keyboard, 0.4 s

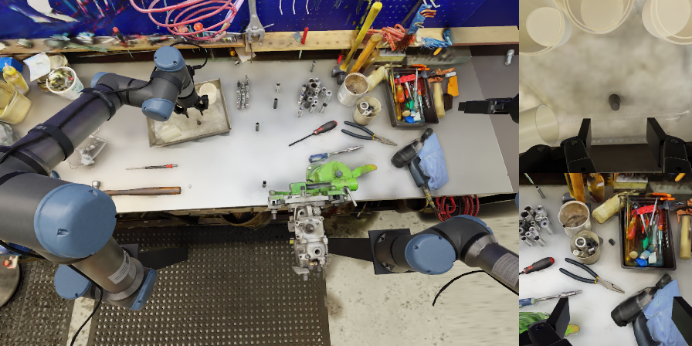R 567 561 329, -5 86 50, 100 1 8, 88. L -231 892 472, 0 100 1, 98 0 22, 50. Camera 985, 2 97 25, 100 -2 0

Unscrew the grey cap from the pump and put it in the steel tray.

esc
